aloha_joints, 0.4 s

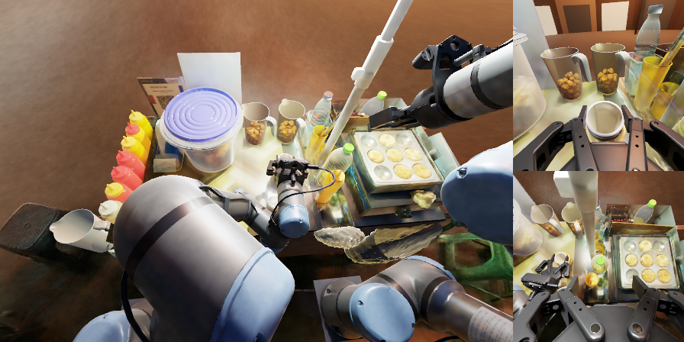R joints -72 -55 -113 -77 81 15, 377 -361 400, 45 -2 -89, 0 -100 2, 88. L joints -136 -127 -117 35 124 -16, 479 -172 131, 91 -14 -40, -16 -99 -3, 56. Camera 73 -6 752, 50 -8 -86, -9 -100 3
[-2.366, -2.223, -2.033, 0.608, 2.160, -0.282, 0.64, -1.253, -0.956, -1.973, -1.337, 1.413, 0.264, 1.00]

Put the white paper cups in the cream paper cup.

[-2.367, -2.238, -2.034, 0.621, 2.161, -0.284, 0.63, -1.253, -0.956, -1.973, -1.337, 1.413, 0.264, 1.00]
